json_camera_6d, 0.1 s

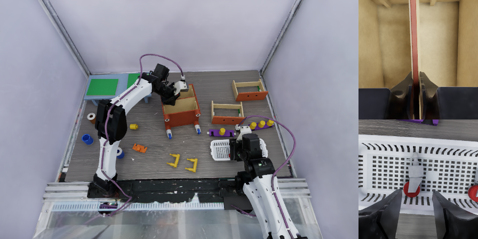R 272 150 902, -5 -21 98, 99 -10 2, 39. L -28 -90 1001, 63 29 72, 15 87 -47, 8. Camera 929, -1 -51 -86
{"right": {"position": [0.272, 0.150, 0.902], "rotation": [-0.095, -0.973, -0.210, 0.994, -0.103, 0.024], "gripper": 0.039}, "left": {"position": [-0.028, -0.090, 1.001], "rotation": [0.763, -0.406, -0.503, 0.150, 0.868, -0.474], "gripper": 0.008}}

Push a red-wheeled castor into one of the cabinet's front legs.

{"right": {"position": [0.271, 0.139, 0.898], "rotation": [-0.107, -0.958, -0.267, 0.991, -0.125, 0.052], "gripper": 0.040}, "left": {"position": [-0.031, -0.089, 1.004], "rotation": [0.773, -0.397, -0.495, 0.150, 0.872, -0.465], "gripper": 0.000}}
